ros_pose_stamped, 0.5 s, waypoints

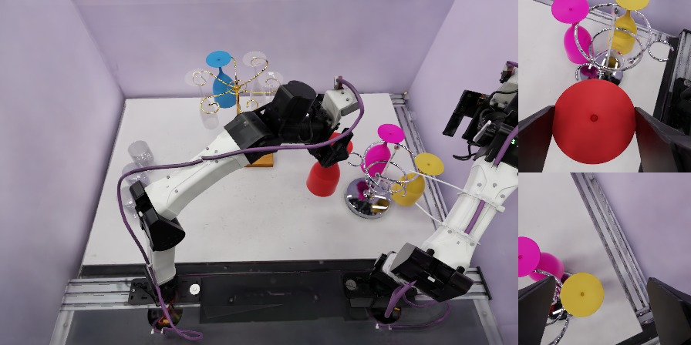R 257 -469 385, 78 -36 -52, -42 -91 0, 90. L 244 -156 369, 28 -87 -41, -95 -32 4, 75. Camera -204 25 954, 53 0 -84, -2 -100 -2
right_pose: {position: {x: 0.2567, y: -0.4686, z: 0.3852}, orientation: {x: 0.851, y: -0.186, z: 0.480, w: 0.105}}
right_gripper: {position: 0.0898}
left_pose: {position: {x: 0.2440, y: -0.1565, z: 0.3692}, orientation: {x: 0.690, y: -0.478, z: 0.432, w: 0.331}}
left_gripper: {position: 0.0750}

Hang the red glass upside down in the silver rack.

right_pose: {position: {x: 0.2566, y: -0.4686, z: 0.3853}, orientation: {x: 0.851, y: -0.187, z: 0.480, w: 0.106}}
right_gripper: {position: 0.0904}
left_pose: {position: {x: 0.1921, y: -0.2254, z: 0.3333}, orientation: {x: 0.662, y: -0.517, z: 0.397, w: 0.370}}
left_gripper: {position: 0.0338}
